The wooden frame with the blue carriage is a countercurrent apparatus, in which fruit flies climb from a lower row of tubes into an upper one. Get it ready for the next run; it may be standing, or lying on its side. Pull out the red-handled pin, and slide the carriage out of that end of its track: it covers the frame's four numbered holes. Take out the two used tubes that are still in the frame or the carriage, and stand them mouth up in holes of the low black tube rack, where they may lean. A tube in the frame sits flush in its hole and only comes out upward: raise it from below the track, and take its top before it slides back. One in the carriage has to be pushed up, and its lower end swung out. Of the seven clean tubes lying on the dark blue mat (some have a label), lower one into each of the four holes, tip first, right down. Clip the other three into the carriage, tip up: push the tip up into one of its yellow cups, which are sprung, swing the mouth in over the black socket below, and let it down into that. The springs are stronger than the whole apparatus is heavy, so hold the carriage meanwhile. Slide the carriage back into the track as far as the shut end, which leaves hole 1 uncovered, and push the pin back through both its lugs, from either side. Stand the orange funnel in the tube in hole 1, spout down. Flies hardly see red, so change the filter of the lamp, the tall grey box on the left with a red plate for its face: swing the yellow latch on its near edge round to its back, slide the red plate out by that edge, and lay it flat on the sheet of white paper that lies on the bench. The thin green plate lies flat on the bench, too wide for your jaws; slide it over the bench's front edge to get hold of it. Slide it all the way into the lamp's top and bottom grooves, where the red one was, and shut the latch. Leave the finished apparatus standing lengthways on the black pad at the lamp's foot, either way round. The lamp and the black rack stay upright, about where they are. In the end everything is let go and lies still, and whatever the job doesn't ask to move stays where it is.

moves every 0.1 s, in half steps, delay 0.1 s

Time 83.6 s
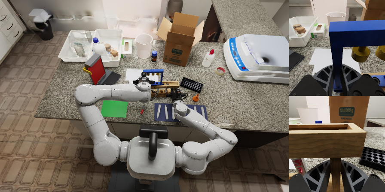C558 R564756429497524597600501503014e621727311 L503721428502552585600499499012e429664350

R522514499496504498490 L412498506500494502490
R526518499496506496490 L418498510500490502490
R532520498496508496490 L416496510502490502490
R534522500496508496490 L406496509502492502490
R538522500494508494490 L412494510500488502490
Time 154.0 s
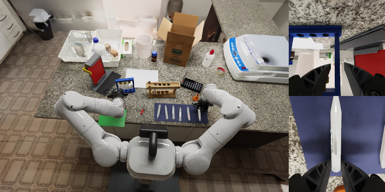C558 R613772390501600507401500513016e607656322 L452748423487542590401500485037e413663338

R498472496
R494442492502498502490
R482428503512496505490
R470432508518494509490e497462448
R457436512525490513490e503466442
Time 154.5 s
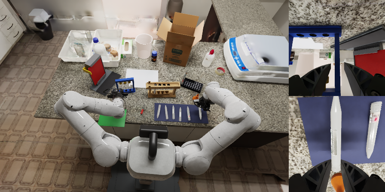C558 R610761389498599512401497511016e607652315 L452748423487542590401500485037e413663338

R451434516529486515490
R441436517531486516490
R441436519533486516490
R439438517533486518490
R441438519533486518490
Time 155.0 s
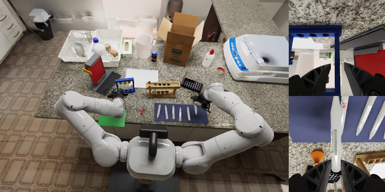C558 R596744394482591538402483495016e611648299 L452748423487542590401500485037e413663338

R441438519533486518490
R441436519533486516490
R441440519533486516490
R439442521533486514490
R437448523533488512490
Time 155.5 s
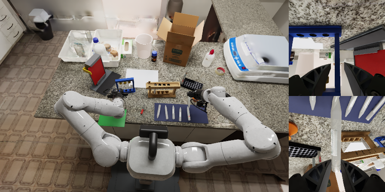C558 R581728400464572559407473476016e618653288 L452748423487542590401500485037e413663338

R433450525535490512490
R437458525533492510490
R439464525532492508490
R459478518522494505490
R457484518520496503490e499502524
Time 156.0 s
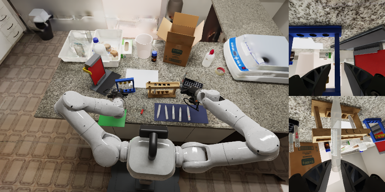C558 R566716407453548574412475461016e622659289 L452748423487542590401500485037e413663338

R447476529528498505490e496502538
R455486518520496503490
R455490520520498501490
R446482533530500500490
R451492520522498501490
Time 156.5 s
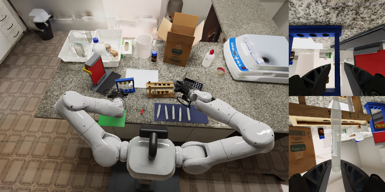C558 R555711414451528583413482455016e621660297 L452748423487542590401500485037e413663338

R453494522522498501490
R446486533528500501490
R453494524520498499490
R459494520518498499490
R465490524520500501490
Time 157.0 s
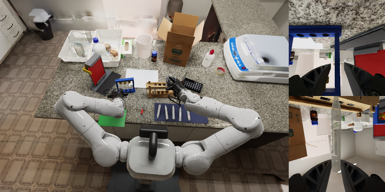C558 R543708421451509587413492451016e615660312 L452748423487542590401500485037e413663338

R463494518518500501490
R471496515514500499490
R477498511510498499490
R487502511508500500490
R490510506e503522516
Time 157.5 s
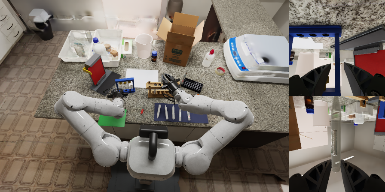C558 R536706425451497587413498450016e609661323 L452748423487542590401500485037e413663338

R490512504504500500490e509526514
R496508506
R494510506504500502490
R492508504
R496506502e506518506
